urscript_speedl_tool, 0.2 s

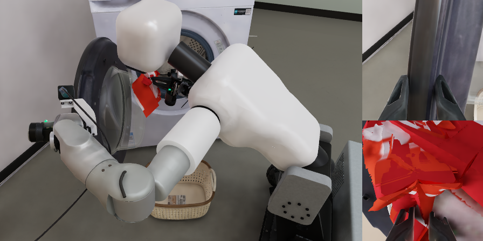R -107 496 812, -97 -25 6, -24 97 3, 10. L -264 415 511, -26 32 91, 96 9 25, 18. Camera 1028, 0 65 76, 100 0 0

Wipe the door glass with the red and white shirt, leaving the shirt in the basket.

speedl(in_tool([0.001, 0.004, -0.002, 0.00, 0.00, 0.00]), a=5) # right
rq_move(255) # right
speedl(in_tool([0.000, 0.000, 0.000, 0.00, 0.00, 0.00]), a=5) # left
rq_move(175) # left
